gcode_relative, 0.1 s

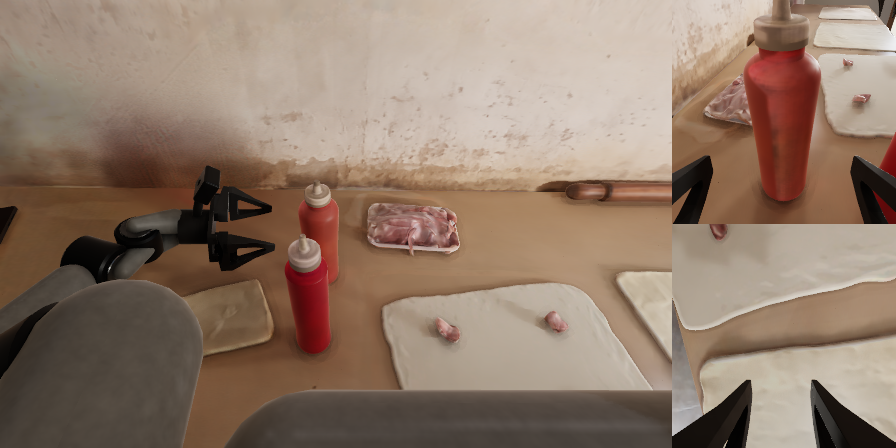R 238 -500 130, 4 25 -97, 99 -15 1, 37. L 457 182 160, 19 -96 -21, -98 -19 -1, 89. Base. Camera 65 61 573, 70 0 -72, 0 -100 0

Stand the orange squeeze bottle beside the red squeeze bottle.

M2
